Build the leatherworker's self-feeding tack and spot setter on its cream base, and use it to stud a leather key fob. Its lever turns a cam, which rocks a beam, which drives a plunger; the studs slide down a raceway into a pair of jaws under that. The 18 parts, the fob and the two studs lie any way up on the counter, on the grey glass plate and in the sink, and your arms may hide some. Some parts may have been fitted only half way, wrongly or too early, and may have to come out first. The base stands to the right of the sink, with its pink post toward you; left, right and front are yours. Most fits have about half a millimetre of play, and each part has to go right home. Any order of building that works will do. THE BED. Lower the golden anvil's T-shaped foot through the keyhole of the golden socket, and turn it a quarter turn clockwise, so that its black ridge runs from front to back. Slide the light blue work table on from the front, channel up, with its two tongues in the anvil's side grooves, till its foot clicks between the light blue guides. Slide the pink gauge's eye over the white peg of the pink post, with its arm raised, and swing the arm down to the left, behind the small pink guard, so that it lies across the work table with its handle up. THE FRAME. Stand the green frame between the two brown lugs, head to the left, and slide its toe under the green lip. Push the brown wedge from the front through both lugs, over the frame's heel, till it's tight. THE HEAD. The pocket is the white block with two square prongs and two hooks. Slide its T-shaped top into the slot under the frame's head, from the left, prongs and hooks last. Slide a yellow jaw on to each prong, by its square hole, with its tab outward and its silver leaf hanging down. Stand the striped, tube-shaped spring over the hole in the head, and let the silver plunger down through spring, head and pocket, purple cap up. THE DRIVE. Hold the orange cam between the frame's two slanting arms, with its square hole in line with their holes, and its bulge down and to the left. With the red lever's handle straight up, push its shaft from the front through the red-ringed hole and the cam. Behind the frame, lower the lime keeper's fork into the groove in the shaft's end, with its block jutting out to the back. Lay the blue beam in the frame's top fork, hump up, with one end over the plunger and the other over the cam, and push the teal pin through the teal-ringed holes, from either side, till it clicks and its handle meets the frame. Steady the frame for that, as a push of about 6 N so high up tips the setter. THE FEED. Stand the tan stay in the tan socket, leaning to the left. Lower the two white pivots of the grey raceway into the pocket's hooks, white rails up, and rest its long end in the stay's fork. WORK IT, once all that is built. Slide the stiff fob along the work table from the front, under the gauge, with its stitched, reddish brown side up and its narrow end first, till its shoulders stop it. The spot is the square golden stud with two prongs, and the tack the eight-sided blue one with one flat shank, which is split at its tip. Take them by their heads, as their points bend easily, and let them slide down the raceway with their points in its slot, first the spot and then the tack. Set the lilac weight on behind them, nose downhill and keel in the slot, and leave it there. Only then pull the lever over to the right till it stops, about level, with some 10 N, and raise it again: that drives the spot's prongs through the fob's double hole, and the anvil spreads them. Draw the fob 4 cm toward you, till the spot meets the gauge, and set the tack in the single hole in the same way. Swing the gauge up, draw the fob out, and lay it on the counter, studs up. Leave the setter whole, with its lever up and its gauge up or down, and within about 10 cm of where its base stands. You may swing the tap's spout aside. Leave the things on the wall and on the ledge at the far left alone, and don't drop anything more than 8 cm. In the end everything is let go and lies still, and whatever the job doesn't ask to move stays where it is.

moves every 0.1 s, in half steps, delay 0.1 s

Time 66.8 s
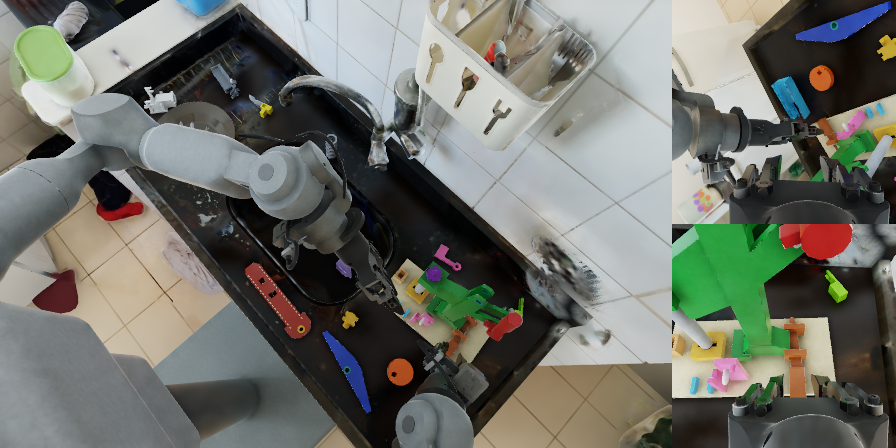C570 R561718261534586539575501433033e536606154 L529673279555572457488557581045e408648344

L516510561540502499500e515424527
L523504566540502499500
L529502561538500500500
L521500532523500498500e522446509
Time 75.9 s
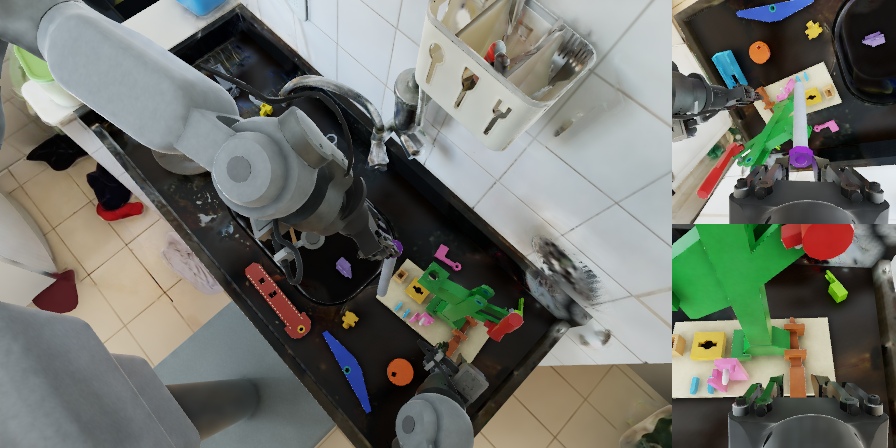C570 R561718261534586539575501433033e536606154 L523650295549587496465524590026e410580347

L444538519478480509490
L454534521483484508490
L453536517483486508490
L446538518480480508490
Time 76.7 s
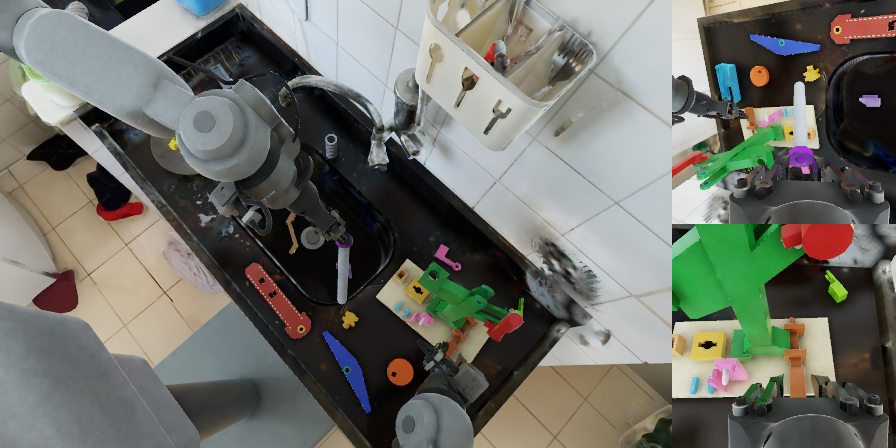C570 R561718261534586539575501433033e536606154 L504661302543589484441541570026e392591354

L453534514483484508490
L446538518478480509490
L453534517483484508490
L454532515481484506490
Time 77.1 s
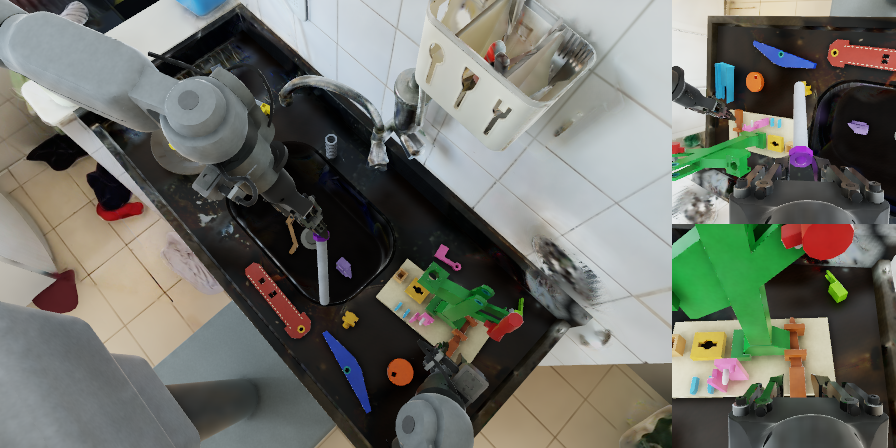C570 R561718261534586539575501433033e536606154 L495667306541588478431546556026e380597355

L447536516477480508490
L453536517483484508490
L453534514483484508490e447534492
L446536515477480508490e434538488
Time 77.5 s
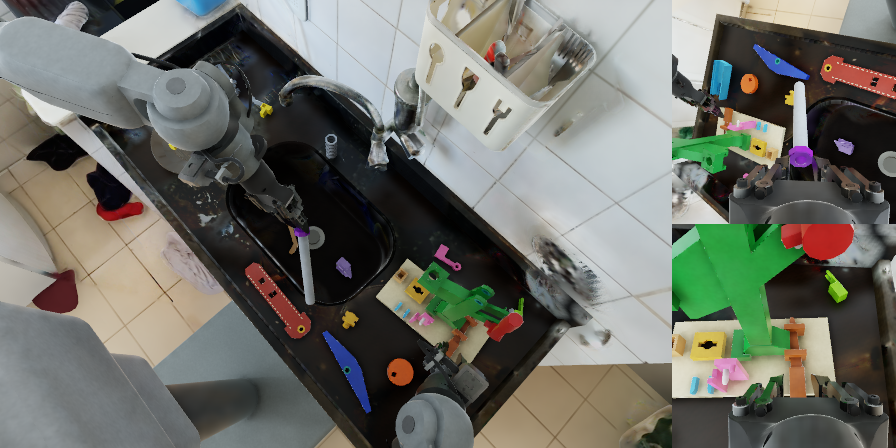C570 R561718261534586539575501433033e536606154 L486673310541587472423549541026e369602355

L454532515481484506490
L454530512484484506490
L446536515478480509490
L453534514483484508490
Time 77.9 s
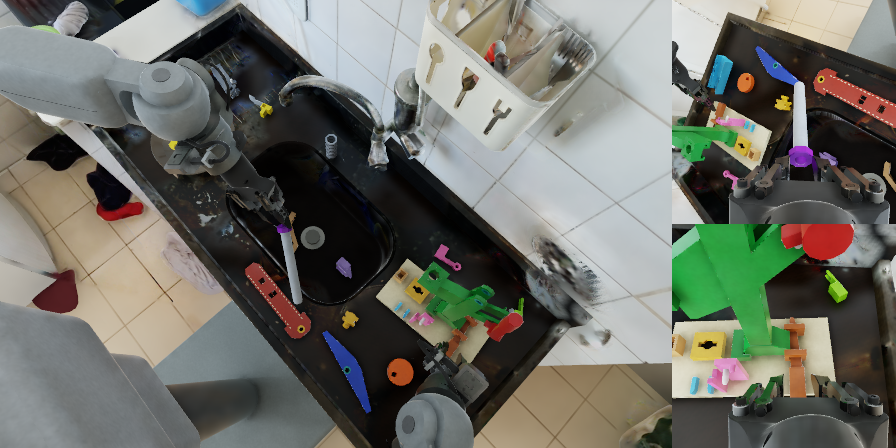C570 R561718261534586539575501433033e536606154 L477678313541584466417550524026e358607352

L454534515481484506490
L447536519477480508490
L453534519483482508490
L455532517483482508490
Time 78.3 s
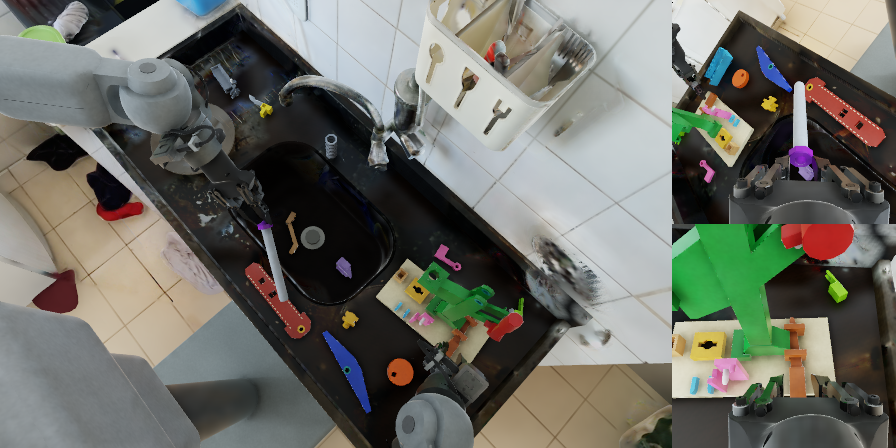C570 R561718261534586539575501433033e536606154 L467685317542582460412548506026e347610348

L447534516477480508490
L451534518483484508490
L454534518483482508490
L447536516477480508490
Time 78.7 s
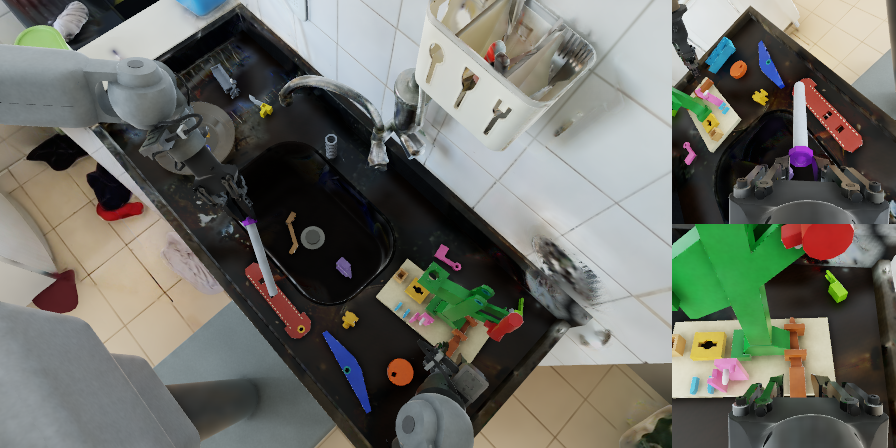C570 R561718261534586539575501433033e536606154 L458690321543578455411544490026e339611343

L451534518481482506490
L454532518483482508490
L447534519477480508490
L451536518483484508490
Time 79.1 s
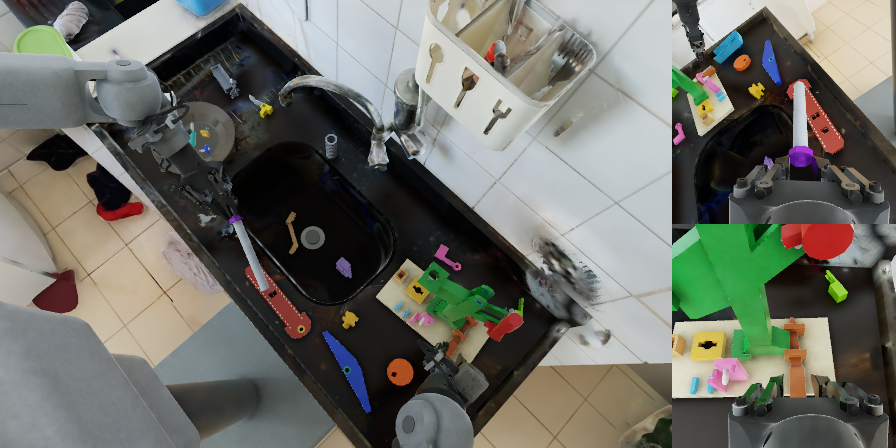C570 R561718261534586539575501433033e536606154 L450695324546573450411537472026e333612339

L451536521483482508490
L448536518477480508490
L450536519481482509490
L453538517483484508490
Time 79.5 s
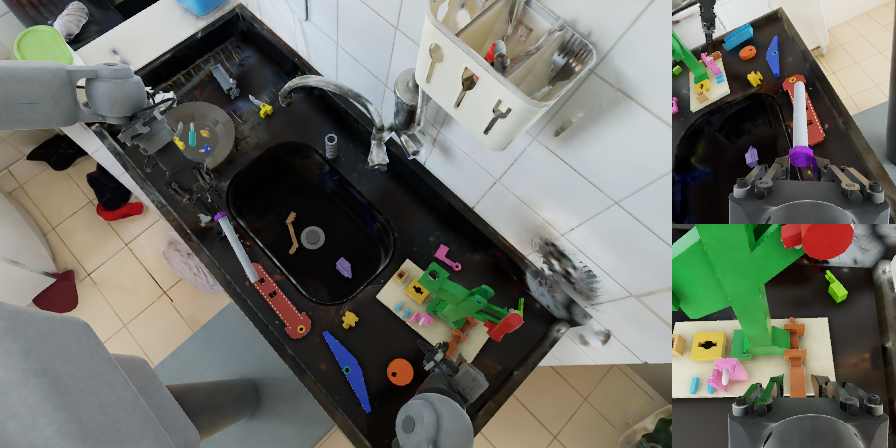C570 R561718261534586539575501433033e536606154 L440702328549569447414528457026e328612336

L450542519480482508490
L448546521483482508490
L457548524483482508490
L462548524481482506490
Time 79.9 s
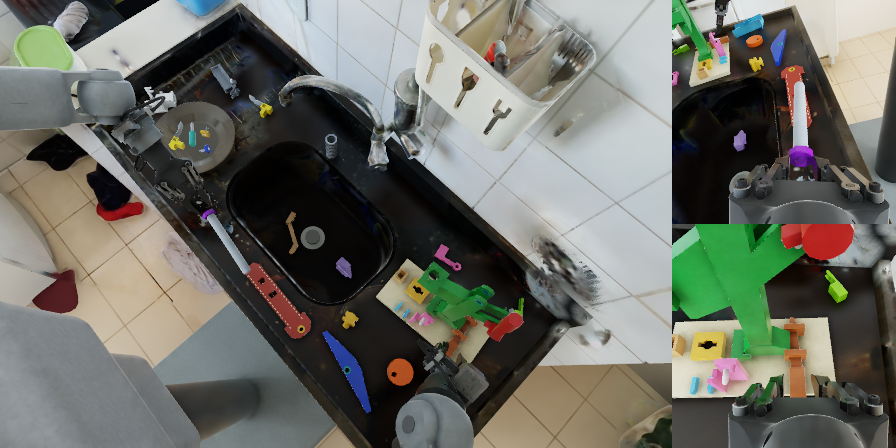C570 R561718261534586539575501433033e536606154 L432709332553564445419519444026e327612334

L461552525484484509490
L472534517490490507490
L484526518490492504490
L488522519490492504490
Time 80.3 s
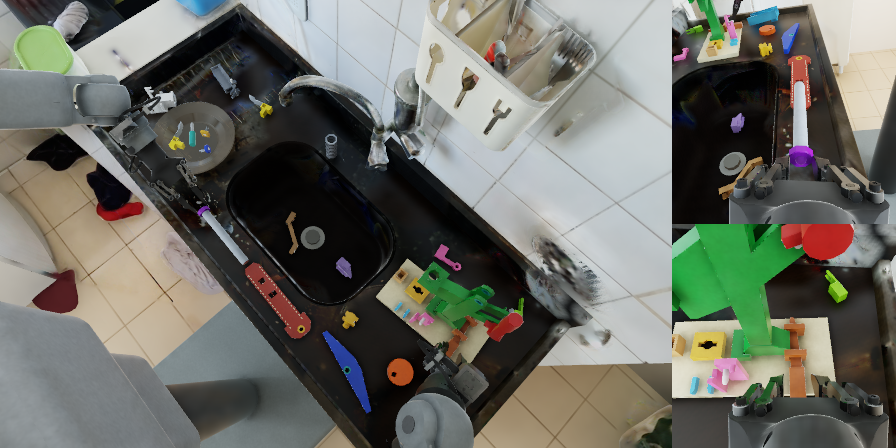C570 R561718261534586539575501433033e536606154 L427716336556561444425510435026e329613336

L485526519491492505490
L490520515493492504490
L490518512494494503490
L490514510494496503490
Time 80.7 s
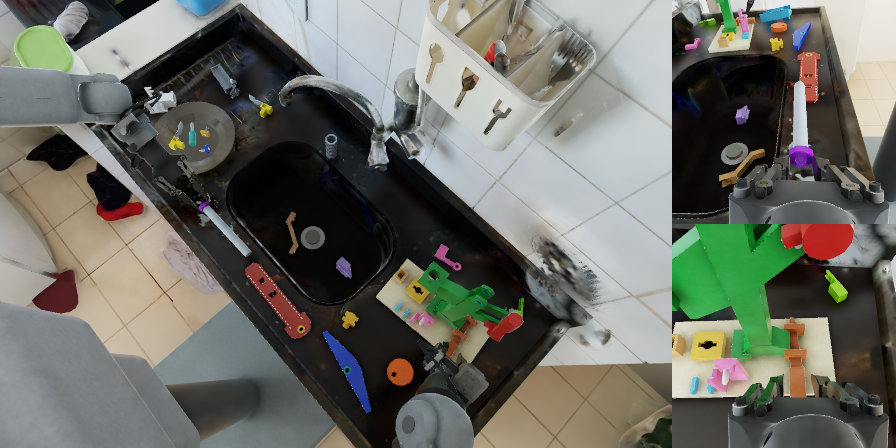C570 R561718261534586539575501433033e536606154 L426719340558559444428505431026e332614338

L491514508494496503490e504512502
L491514508494496503490e503514500
L493512510496496501490
L495508507
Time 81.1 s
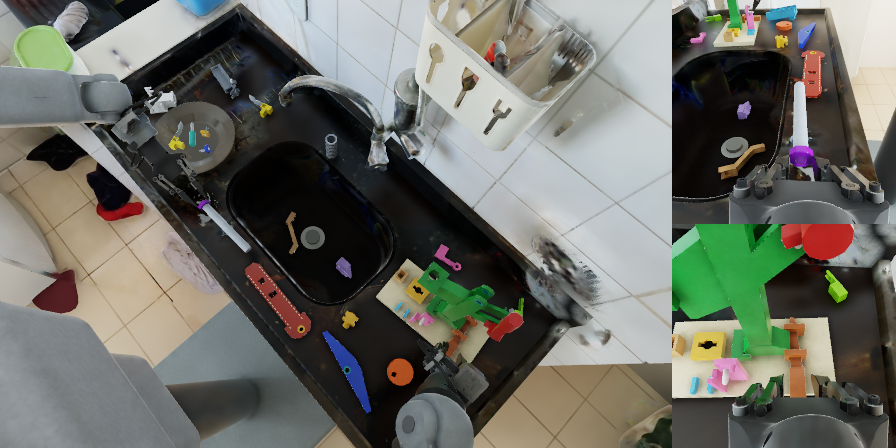C570 R561718261534586539575501433033e536606154 L424721342559558443430501428026e333615339

L499506501
L499502499
hold
hold
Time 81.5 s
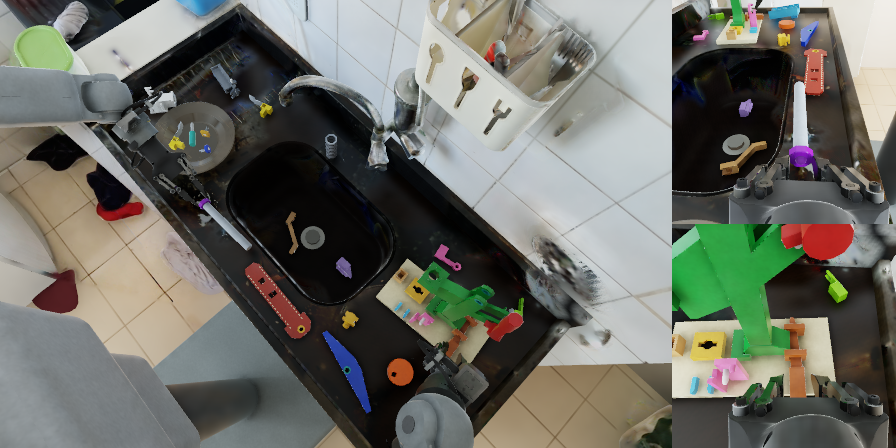C570 R561718261534586539575501433033e536606154 L424722343559557443431501428026e334616340

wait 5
L500512500
L500520500
L499520499
L497516500
L499516499
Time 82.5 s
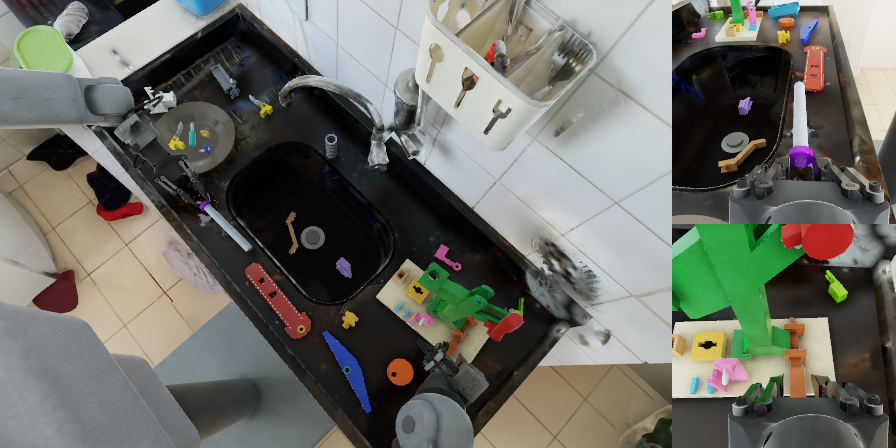C570 R561718261534586539575501433033e536606154 L424725343559557443431501428026e335617341

L499518499
L499516499
L500514500
L501512499
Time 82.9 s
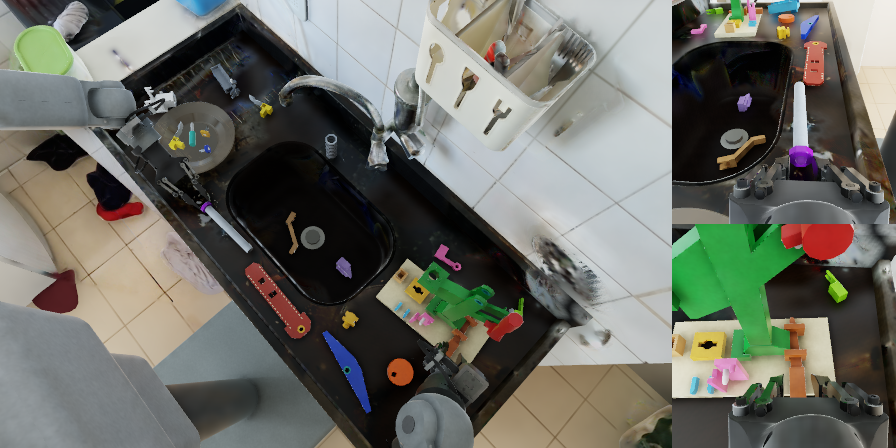C570 R561718261534586539575501433033e536606154 L424727343559557444431501428026e336618341

L500508497
L499504499
hold
hold
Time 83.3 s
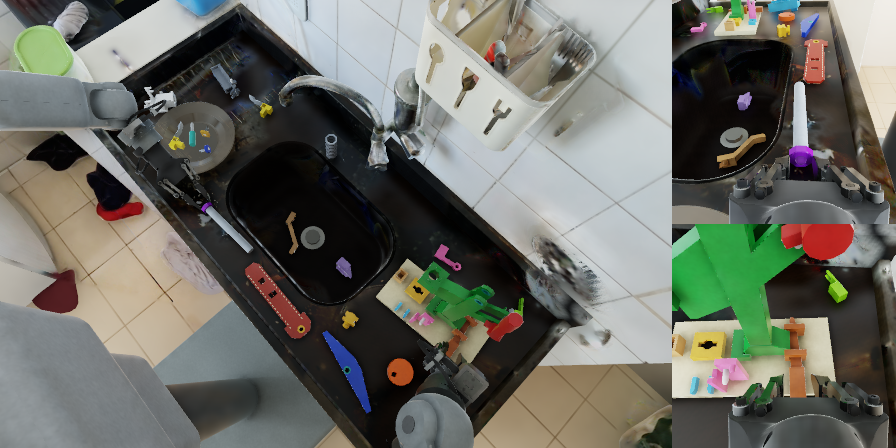C570 R561718261534586539575501433033e536606154 L424729343559557444431501428026e337618342

hold
hold
L500502497499500501514
L499502499499500501514
L500502500500500500512
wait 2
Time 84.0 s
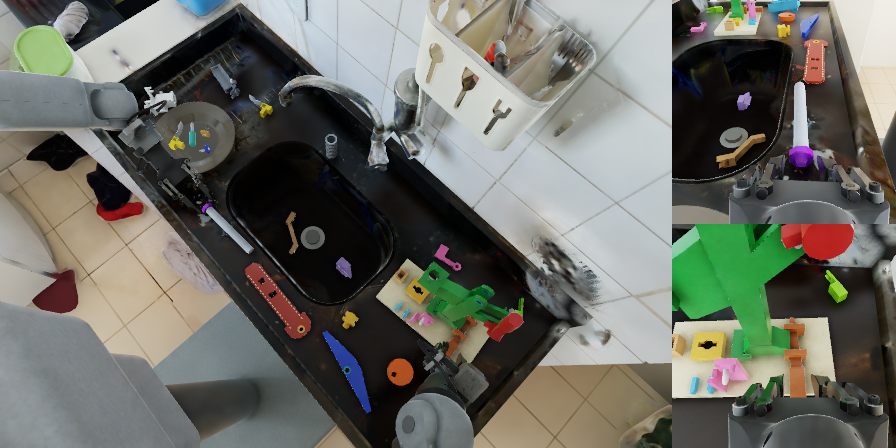C570 R561718261534586539575501433033e536606154 L424729343559557443431501428039e337618342

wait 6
L491492508
L482484516
L472468531
L466458543
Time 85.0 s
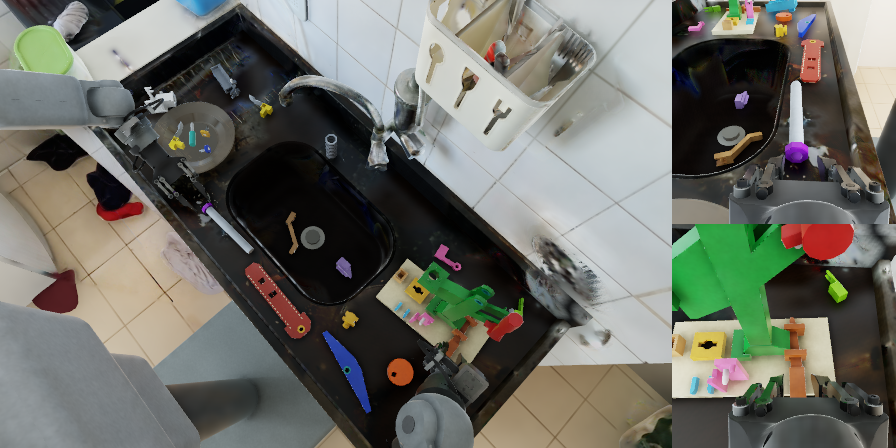C570 R561718261534586539575501433033e536606154 L421727344559557442430499428039e336618341

L502460517504496502500
L540466482505496506500
L565462453506500503500
L545470466
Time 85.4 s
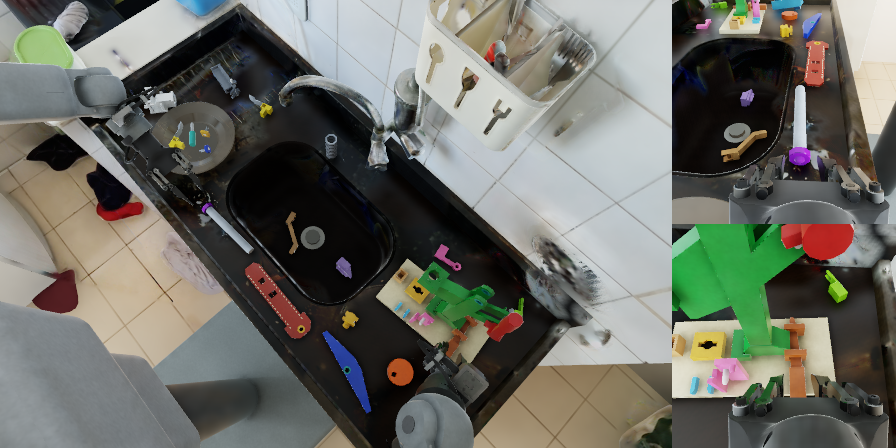C570 R561718261534586539575501433033e536606154 L422721345558561446432499427039e332615339

L542478466503500500500
L551486464504496504500
L564480451504498504500
L542482466
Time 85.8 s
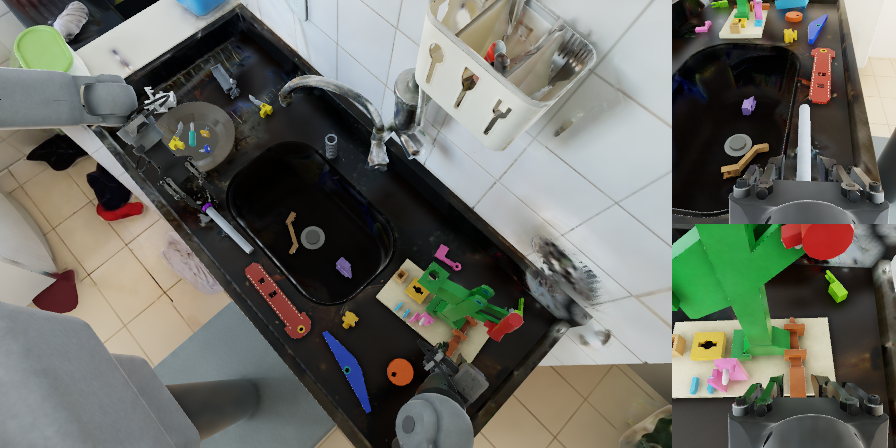C570 R561718261534586539575501433033e536606154 L431718338557564448434499425039e331614338

L544486465504500502500
L552494462505496506500
L566488447504500504500
L544488465
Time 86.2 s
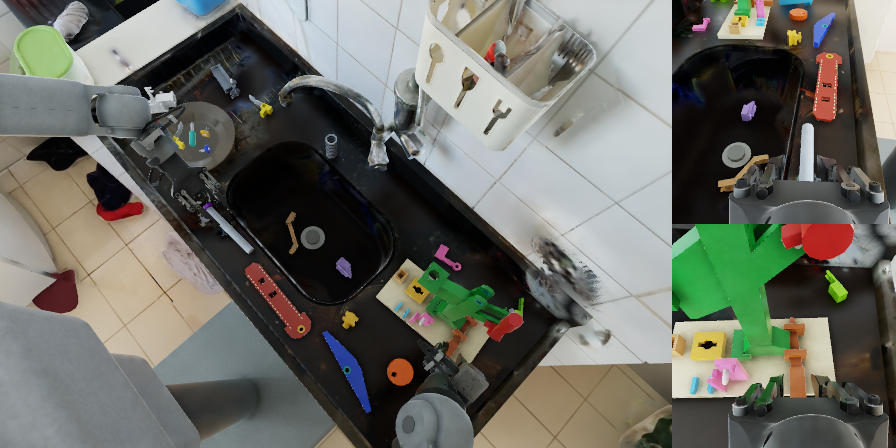C570 R561718261534586539575501433033e536606154 L440718331555568451435498424039e332615339

L542490466504500502500
L551496464505496506500
L566490447504500504500e526524517
L544490465e515522508
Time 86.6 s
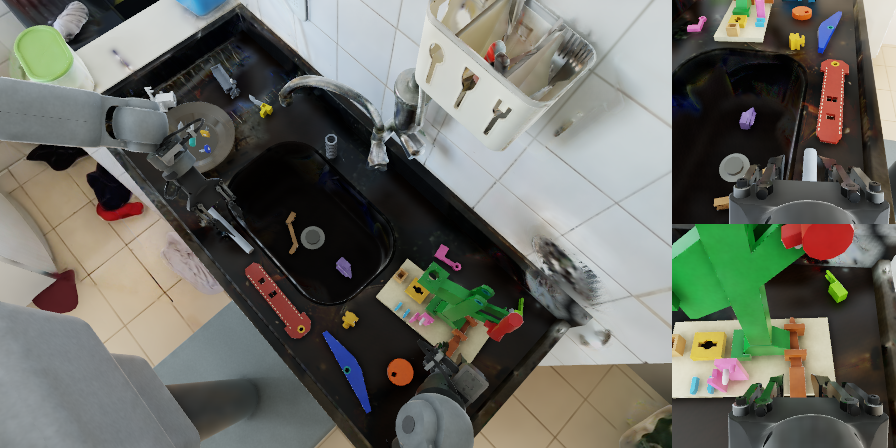C570 R561718261534586539575501433033e536606154 L449717324553572454436498423039e337616342

L541492465503498503500
L550498462505496506500
L563492444504500504500
L541492465
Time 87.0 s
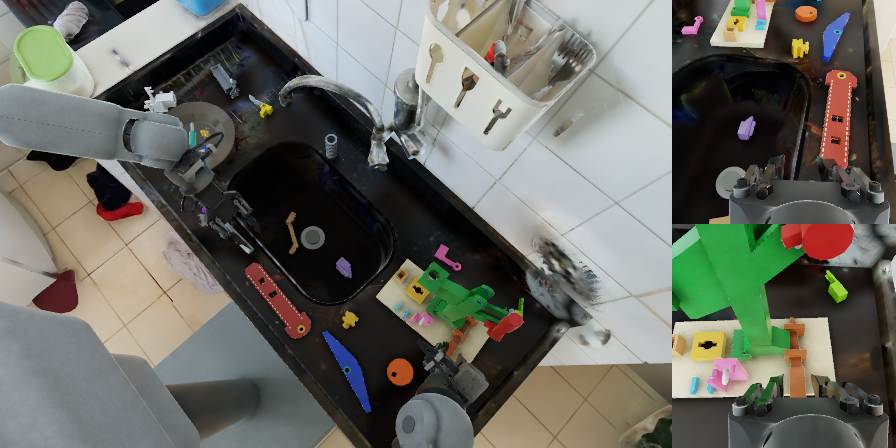C570 R561718261534586539575501433033e536606154 L459717317551575457438497422039e342621345

L541494468504500502500
L551502467505496506500
L563498447504498504500
L541496468
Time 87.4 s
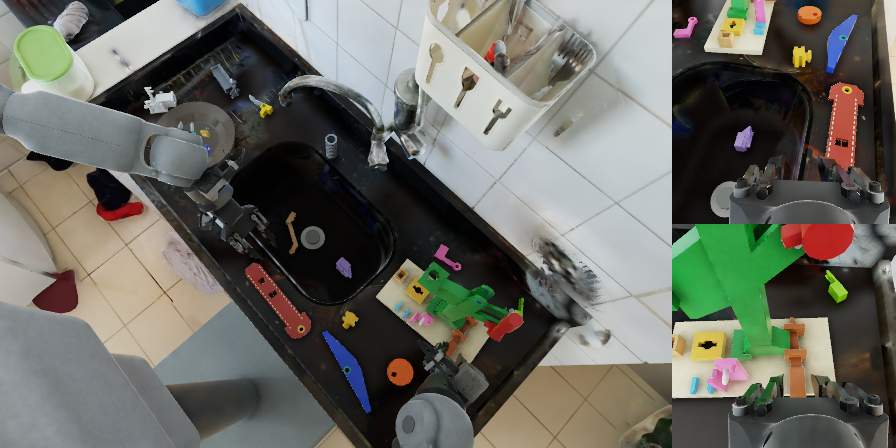C570 R561718261534586539575501433033e536606154 L468718310549578461440497420039e351625348

L538502467503500503500
L548512466505498506500
L558512451504498504500
L538508470
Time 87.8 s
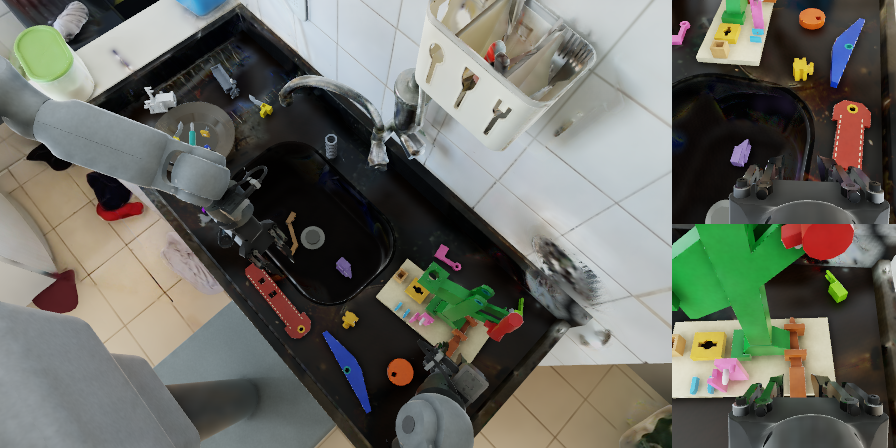C570 R561718261534586539575501433033e536606154 L477720302546581464441498420039e363629351

L538506470503498503500
L549506468505496506500
L557502455503498506500e593502512
L539502472503498503500e570482511
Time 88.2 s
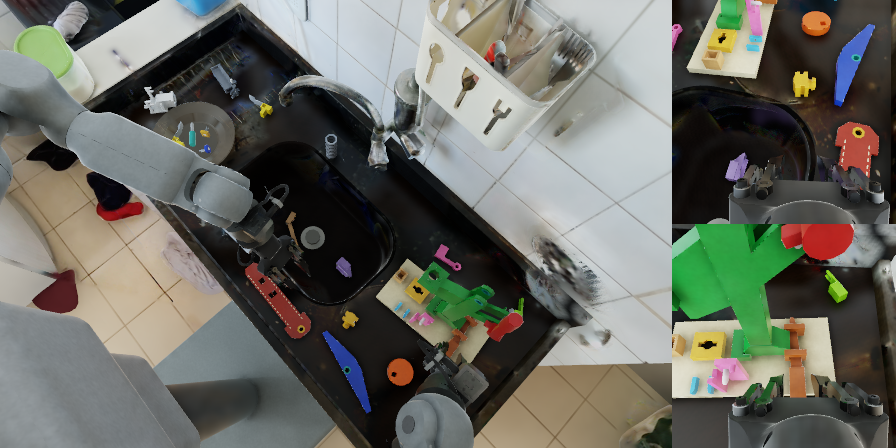C570 R561718261534586539575501433033e536606154 L486722294544583466442497418039e375634352

L530502486506500503500
L529502481504500504500
L530498480504498504500e566466507
L523498490e554466505
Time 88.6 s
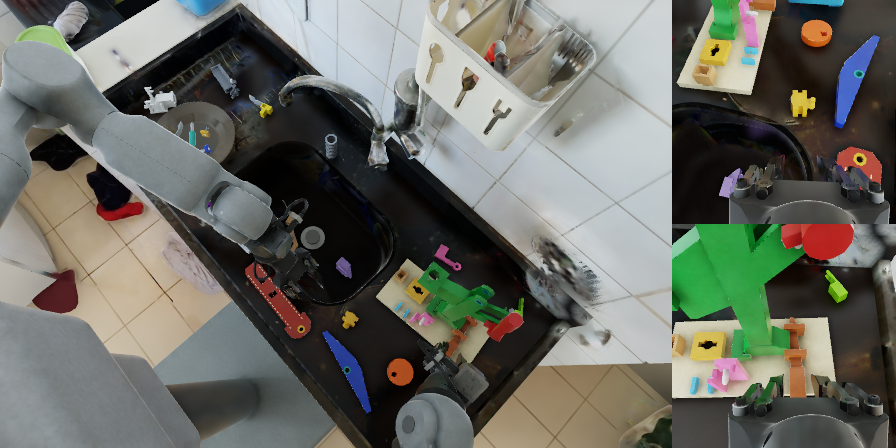C570 R561718261534586539575501433033e536606154 L492722289542585468443497418039e388631354

L517498492
L514500495
L514498492501500501500e535476500
L514498492e541466500
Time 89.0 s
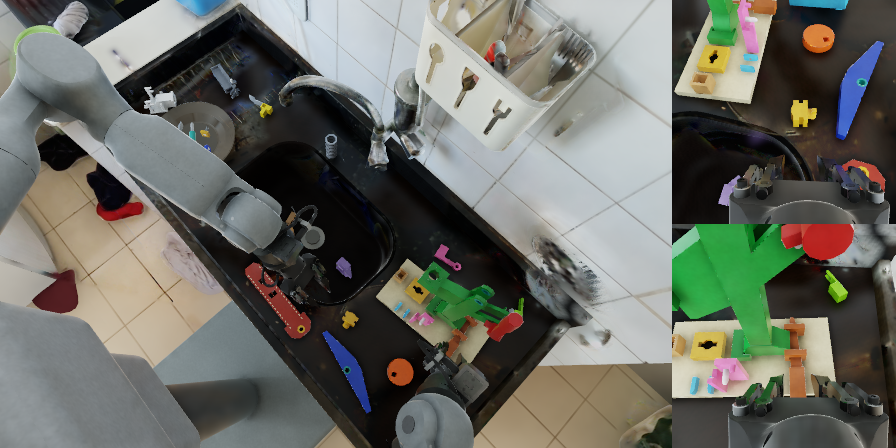C570 R561718261534586539575501433033e536606154 L496722287541586469444497417039e396627354

L516496496504500502500
L511500498
L509498497
L506496500e520470501
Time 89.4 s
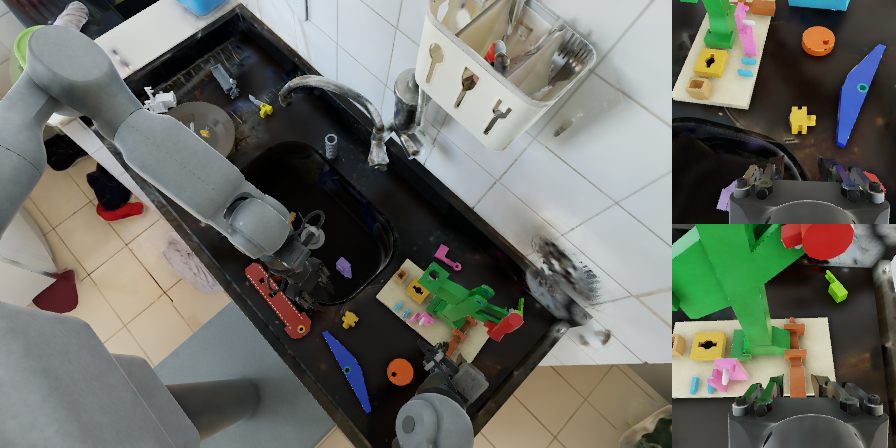C570 R561718261534586539575501433033e536606154 L498722285540587470444498417039e402623354

L504496502e517470501
L503498506
hold
hold
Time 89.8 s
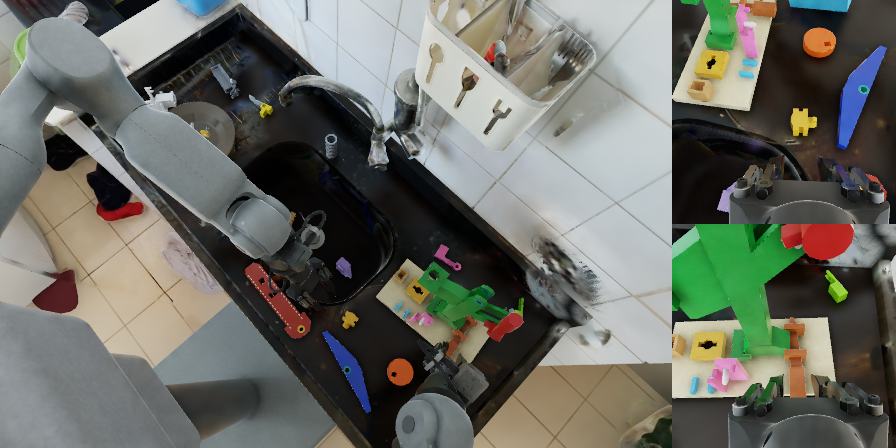C570 R561718261534586539575501433033e536606154 L498722285540587470444498417039e404620354

hold
hold
L514510492
L525518483
L528522477
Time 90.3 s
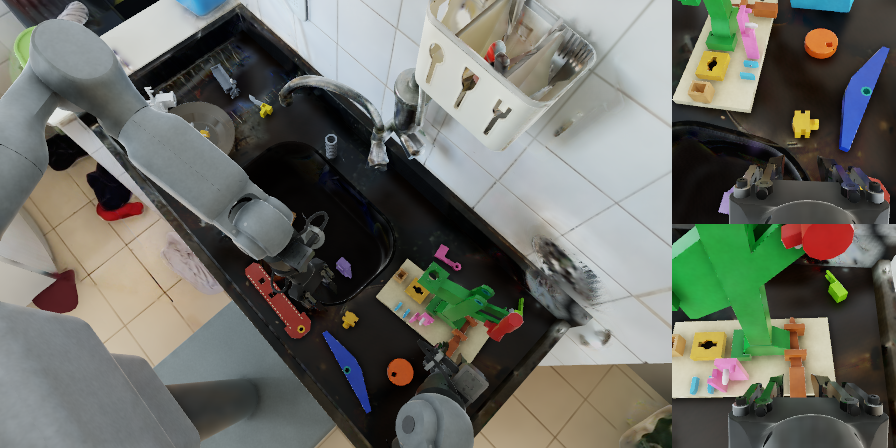C570 R561718261534586539575501433033e536606154 L500723284540587471444498417039e406620353

L523518481e551480488
L520514487e550466489
L513512496
L511512498
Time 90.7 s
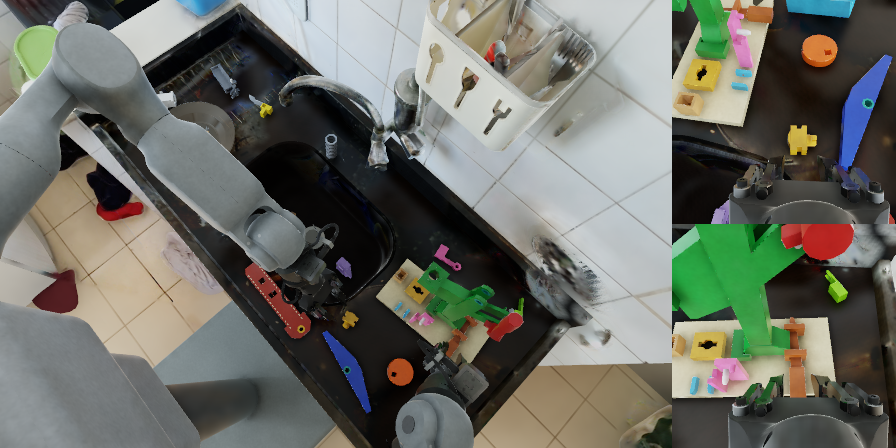C570 R561718261534586539575501433033e536606154 L504726281541586470444498417039e415618351

L510510493e533474489
L507512493e537466487
L506514500
L503514503
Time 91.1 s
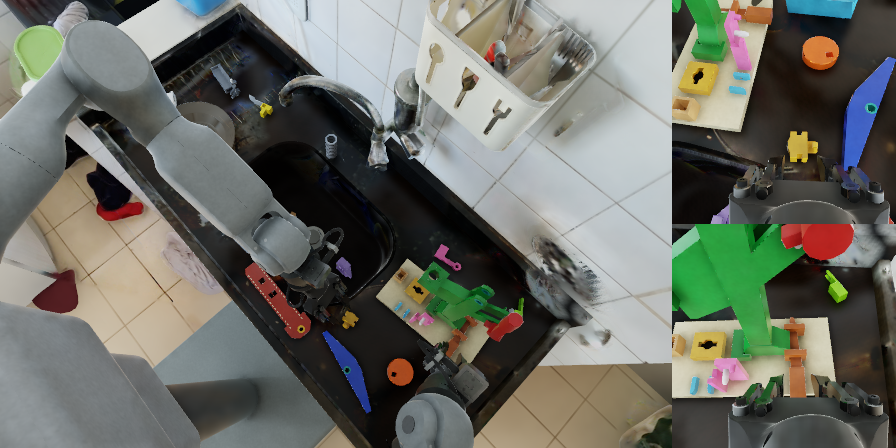C570 R561718261534586539575501433033e536606154 L506728279541586470444498417039e420615349

L501508499e516488494
L499504499e512486495
hold
hold
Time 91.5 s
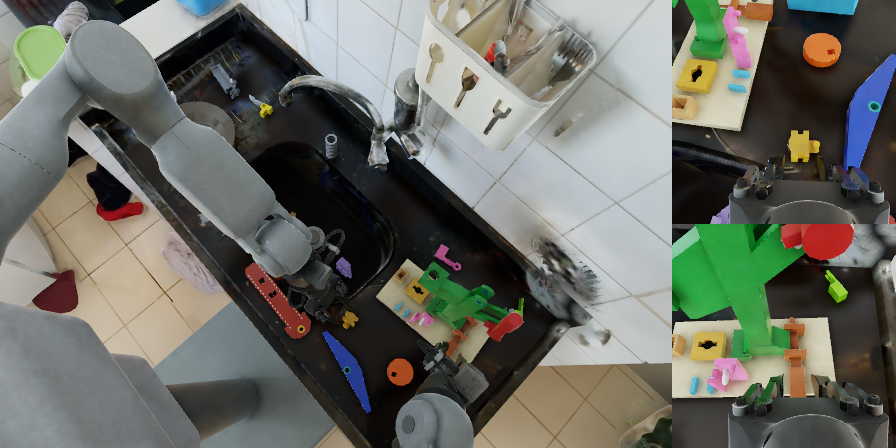C570 R561718261534586539575501433033e536606154 L507729279540587470444498417039e422613348

hold
hold
L500500500499498501461
L500500500499498501461
L501500501500500500473
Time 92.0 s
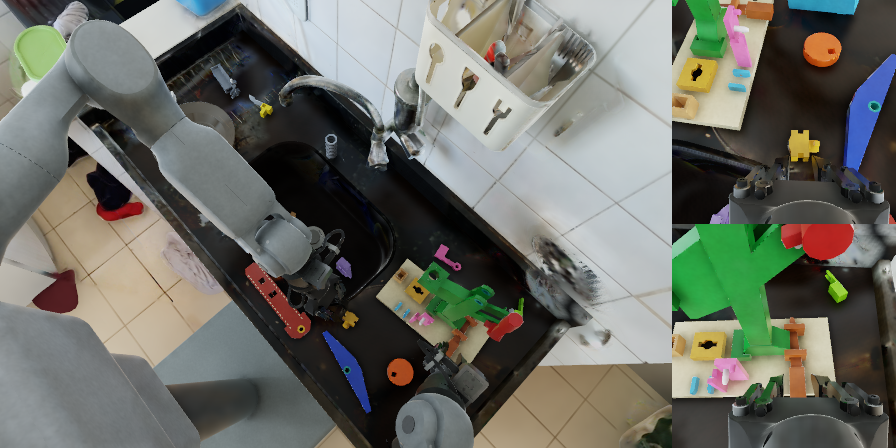C570 R561718261534586539575501433033e536606154 L506730279540587470444497417023e422613348

L501500501500500500482
L501500501500500500482
L501500501500500500482
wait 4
R483478511503492503500 L499496499
R467454523505486506500 L499490499
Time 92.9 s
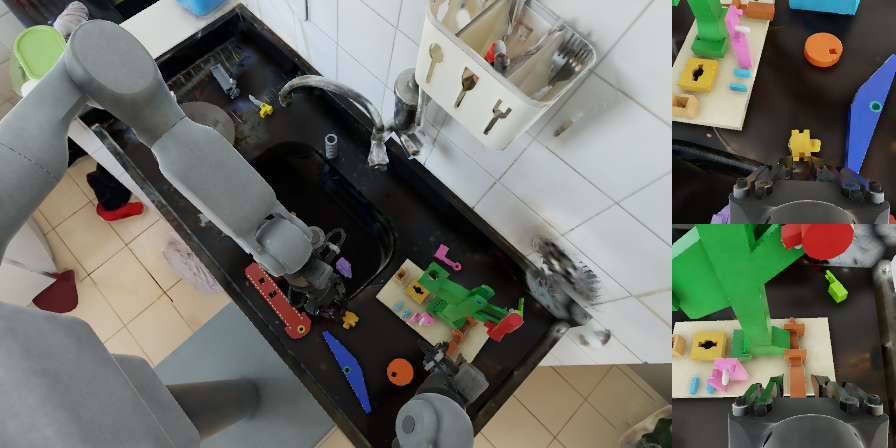C570 R561718261533586539575501434033e536606153 L507730279540587470444498417019e422613348

R463438534508484506500 L500486497
R479456525506490503500 L500488497e516468494
R476460525506488503500 L500478497e516456494
R462456530508484506500 L500470500
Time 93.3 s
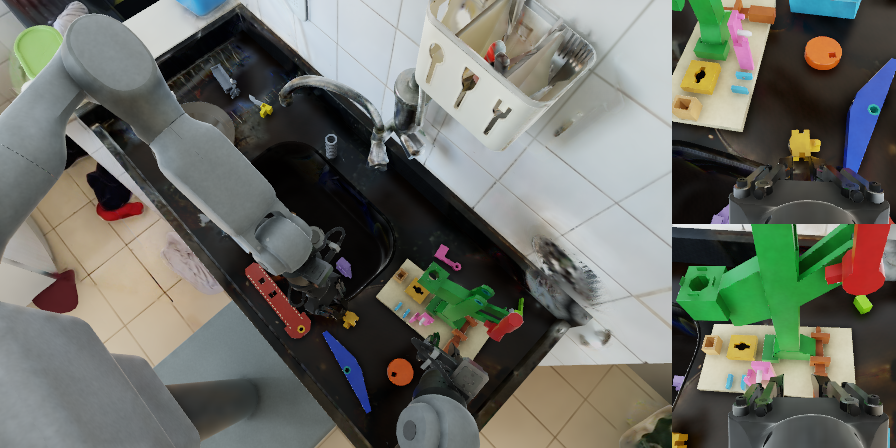C570 R554709266525586545581506442033e534605150 L507727279540587470445497417019e423610348

R456446538511482506500 L500464497
R475464523507488505500 L499476496
R472466526507488505500 L501480501503506492490e504468496
R461462531508484506500 L501484507508512488490e502464496
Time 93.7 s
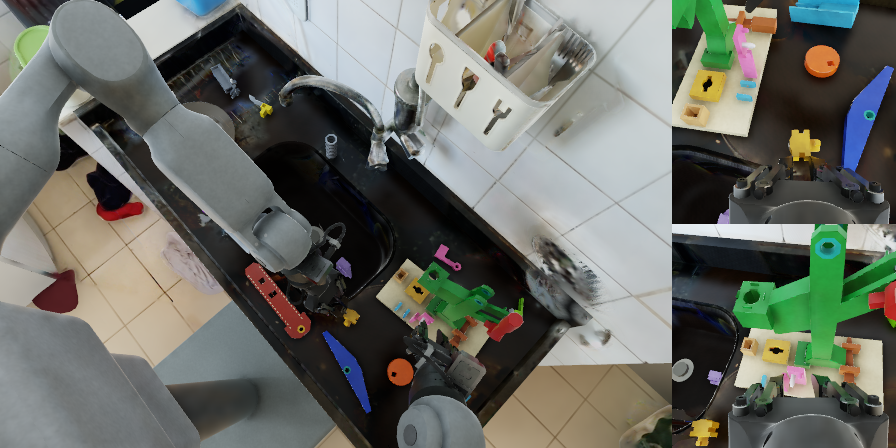C570 R547702271516584552586513451033e533604148 L507722280541586471444499417019e423604348

R452454539510480507500 L500482511510516485490
R471470524506486503500e501480504 L498490504507510490490
R471470527506486503500e503478509 L496490504507510490490
R456464532508480506500 L498486507509514486490
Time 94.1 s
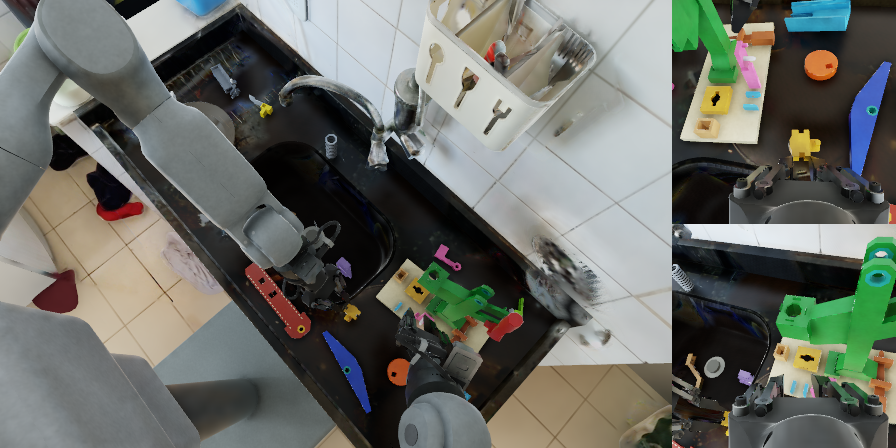C570 R539695277506582557591519462033e533602148 L508720282546584473438509422019e423599347

R450456541510478507500 L500482511509514483490
R472472526507488505500 L498490507506510492490
R471474527507486505500 L498490504506510492490
R455472534508480506500e508468526 L503484509509514486490
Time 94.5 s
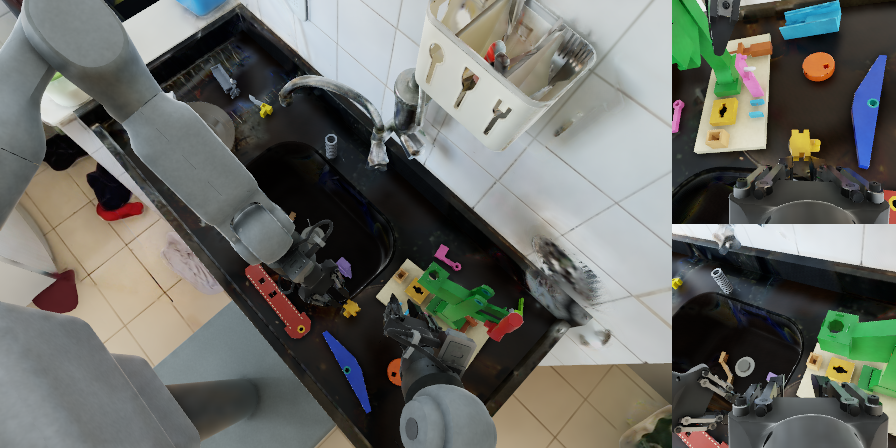C570 R530689283495579562593526475033e534600150 L508717284551582473432519429019e420597348

R449466542510478507500e511462536 L500482511509516483490
R449474542508476506500 L499482514511516482490
R446482545510474507500 L499482514512516483490
R448490540510478507500 L498484510510514485490
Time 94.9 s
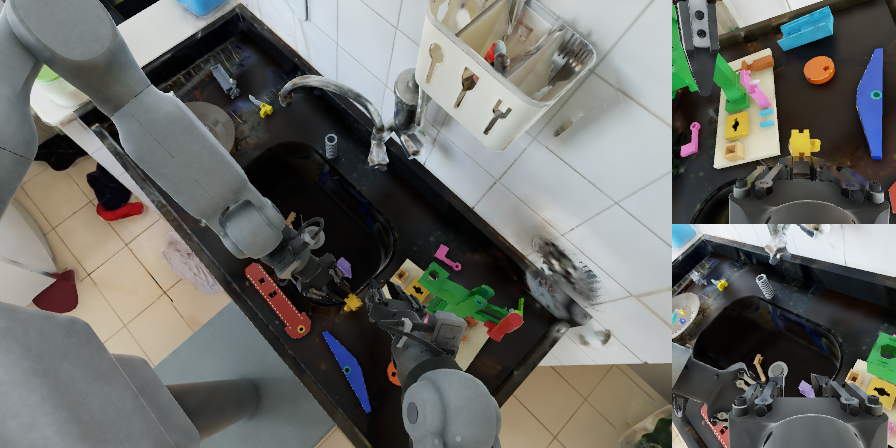C570 R519683291480573565594533492033e535595155 L509714287558577473428533439019e418594349

R472498520504488504500 L501480513512518481490
R491502505e502476517 L501478516515522478490
Re499474514 L502474520516522477490e468494510
L501474518515522475490e467496511
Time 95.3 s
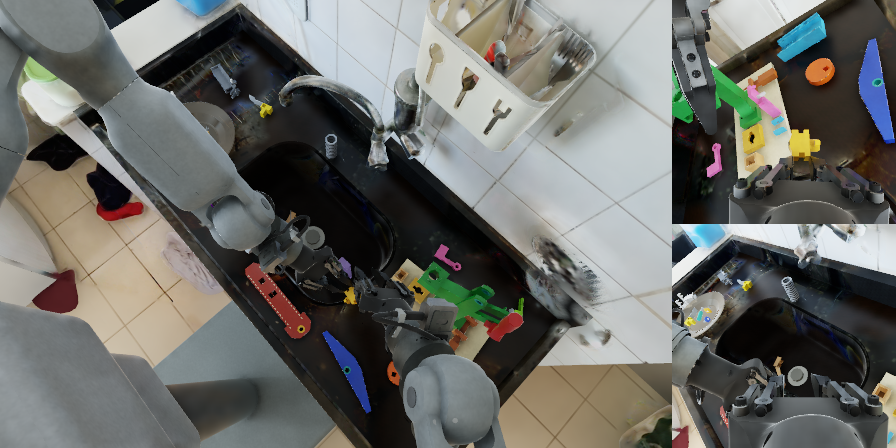C570 R514682295473570566593536500033e537593160 L510709291565571472426550454019e415591349

L501476518514522476490
L499478520515522478490
L502474523515522475490
Re498478510 L503476524515522475490
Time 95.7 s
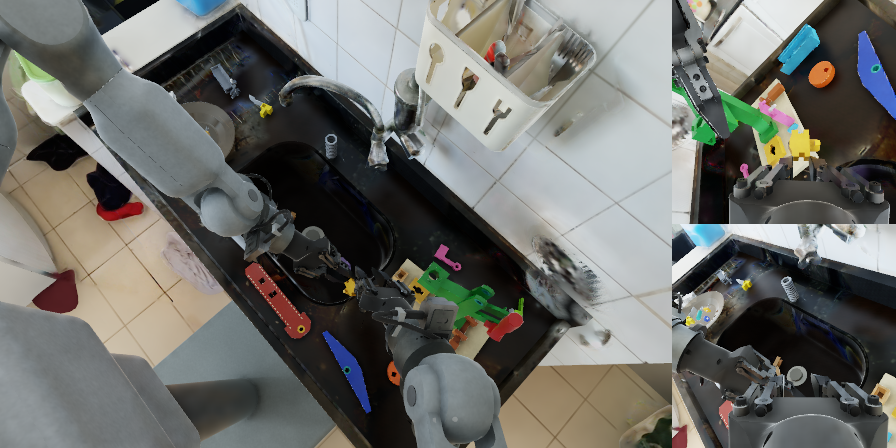C570 R514682295473571566594535500033e537591161 L510704294572562468431567473019e410589351

Re497474511 L503476527516522477490
L505476526518522475490
L506476527517522474490e473506509
L503476524515522475490e473510509
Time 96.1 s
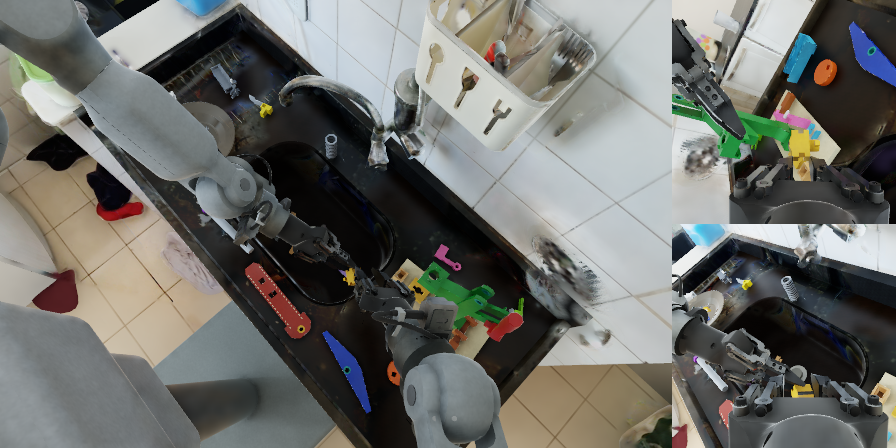C570 R514682295473571565594535500033e537588162 L511699299576552462441581493019e406588351

L504486519508510488490
Re497480508 L502488514506510489490
Re498478510 L502484511510514485490
L504486519510512485490
